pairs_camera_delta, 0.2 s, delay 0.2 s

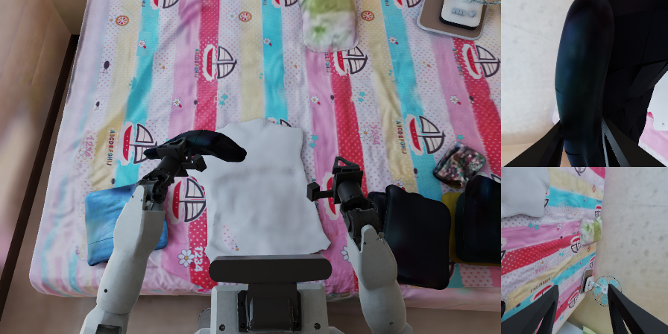R 240 0 1057, -9 -61 79, -6 -78 -62, 49. L -195 -67 1176, 32 -63 71, 25 78 58, 36. Camera 1418, -1 -41 -91

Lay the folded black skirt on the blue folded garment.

R: position x=+0 y=+0 z=+0 grip=+1 | L: position x=-123 y=-12 z=+4 rotation rx=-1.2 ry=-14.4 rz=+1.5 grip=-36
